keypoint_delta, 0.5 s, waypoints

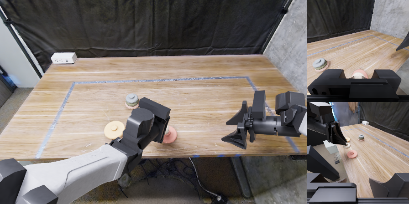R 261 505 321, -78 48 41, 47 0 88, 74. L 25 515 351, 49 37 79, 85 1 -53, 22. Camera 626, -1 73 68, 100 1 0

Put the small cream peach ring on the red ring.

R500500500 L502526498480497514518497489
